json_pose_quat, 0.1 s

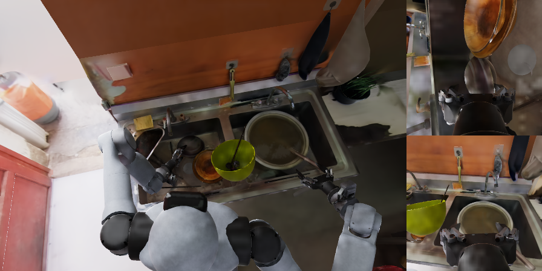R 297 -462 416, 77 28 -58, 35 -94 2, 90. L 476 89 88, 77 -46 -45, -38 23 -89, 89. Camera -19 -43 1409, 41 2 -91, 3 -100 -1
{"right": {"position": [0.297, -0.462, 0.416], "rotation": [0.074, -0.873, -0.161, -0.454], "gripper": 0.090}, "left": {"position": [0.476, 0.089, 0.088], "rotation": [0.260, -0.421, 0.739, -0.457], "gripper": 0.089}}

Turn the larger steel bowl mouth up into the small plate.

{"left": {"position": [0.476, 0.089, 0.090], "rotation": [0.261, -0.419, 0.739, -0.458], "gripper": 0.090}}
